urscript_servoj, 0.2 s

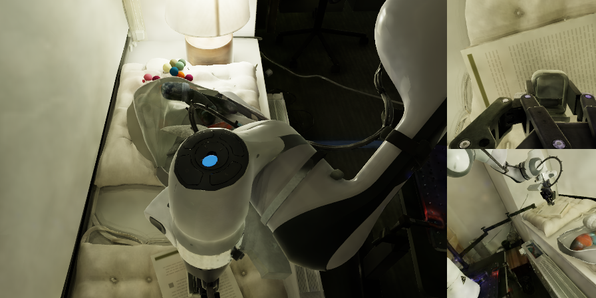R joints 6 38 27 -88 -21 126 23, 637 336 147, 6 4 -100, -27 96 3, 38. Camera 582 513 744, 8 -62 -78, -99 -13 0
servoj([0.1131, 0.6702, 0.4640, -1.5393, -0.3678, 2.2075, 0.3975])
rq_move(143)

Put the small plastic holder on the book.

servoj([0.1377, 0.6960, 0.4379, -1.5400, -0.4033, 2.2451, 0.4430])
rq_move(254)
